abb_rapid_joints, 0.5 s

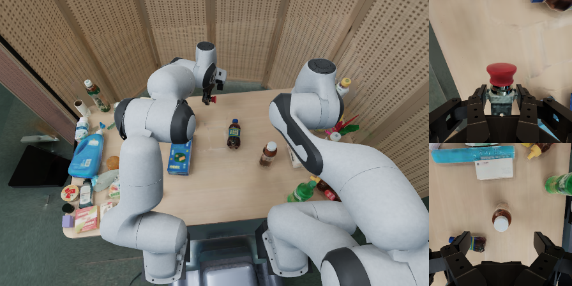R joints 0 -42 0 -154 0 113 45, 333 -251 321, 3 0 -100, -100 0 -3, 85. L joints -13 37 -6 -93 5 129 37, 657 43 114, 0 1 -100, -98 21 1, 40. Camera -124 36 1105, 47 -1 -88, -5 -100 -1
T_ROB_R: MoveAbsJ [0.3,-41.6,-0.3,-153.6,-0.1,113.5,44.9], vmax, fine, tool0;
T_ROB_R: g_MoveTo 84.9;
T_ROB_L: MoveAbsJ [-12.6,36.9,-5.7,-93.3,4.8,129.4,36.7], vmax, fine, tool0;
T_ROB_L: g_MoveTo 40.2;

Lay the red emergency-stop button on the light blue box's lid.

T_ROB_L: MoveAbsJ [-4.1,19.9,-2.8,-121.6,1.7,141.3,49.3], vmax, fine, tool0;
T_ROB_L: g_MoveTo 0.1;
